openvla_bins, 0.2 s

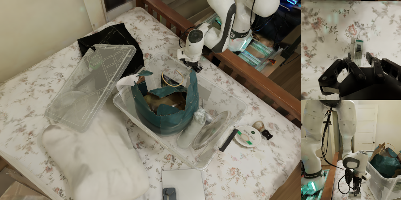R 253 -187 1311, 11 34 93, 70 64 -31, 51. Camera 1123, 0 -45 -89

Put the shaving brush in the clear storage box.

140 136 98 122 129 133 178
